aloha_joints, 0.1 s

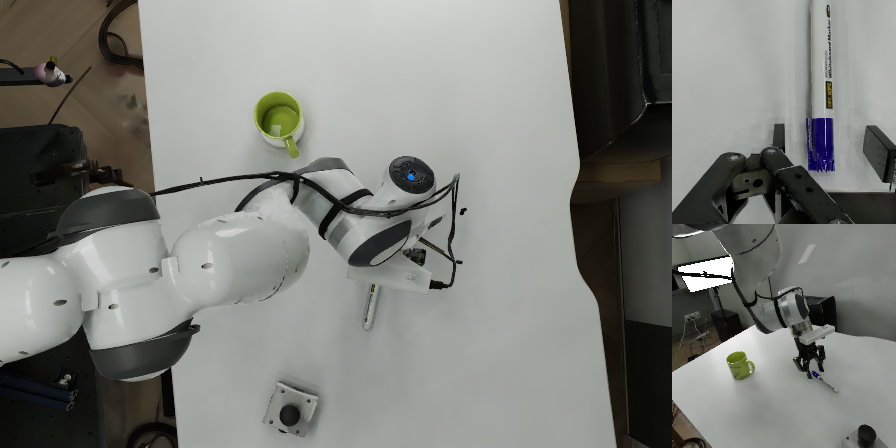R joints 5 78 4 -69 -34 130 -39, 634 25 18, -14 -39 -91, -95 31 2, 59. Camera 572 21 1421, -1 7 -100, 100 -10 -1
[0.093, 1.356, 0.076, -1.204, -0.596, 2.268, -0.686, 0.67]

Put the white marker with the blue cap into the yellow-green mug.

[0.104, 1.358, 0.063, -1.201, -0.596, 2.268, -0.673, 0.67]
